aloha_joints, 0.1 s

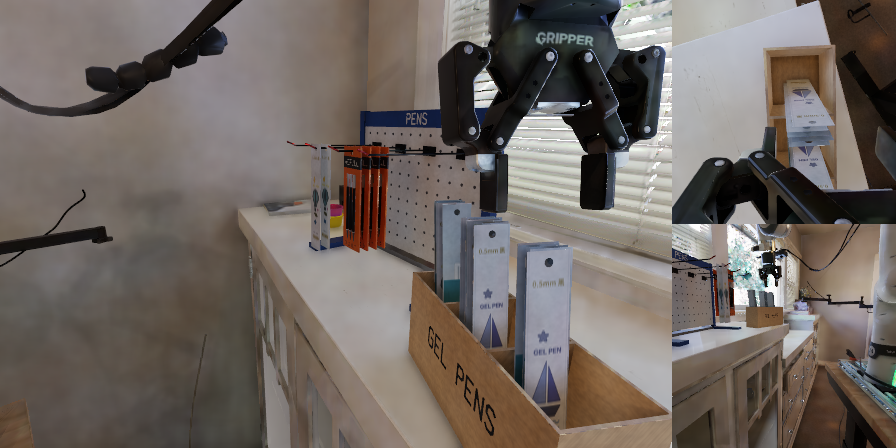R joints -24 1 -13 -102 -11 104 -87, 431 -383 219, -11 -15 -98, -80 60 0, 71. Camera 163 -463 272, 66 70 -27, 73 -68 0
[-0.418, 0.016, -0.231, -1.773, -0.190, 1.807, -1.524, 0.80]

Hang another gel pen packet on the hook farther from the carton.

[-0.432, 0.053, -0.242, -1.779, -0.176, 1.857, -1.589, 0.80]
